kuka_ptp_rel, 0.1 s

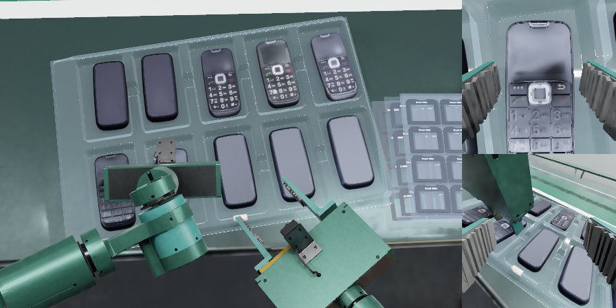R joints -70 79 -2 -90 -59 67 84, 336 -51 132, 80 55 -26, 60 -77 21, 72. L joints 57 109 -44 -51 10 76 -67, 425 86 29, 42 1 -91, 1 -100 0, 62. Camera 25 6 1051, 39 -1 -92, -3 -100 0

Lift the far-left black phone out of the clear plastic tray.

L: PTP_REL {A1 0.12, A2 0.06, A3 0.11, A4 0.36, A5 0.20, A6 -0.34, A7 -0.65}
L: GRIP(41.8)
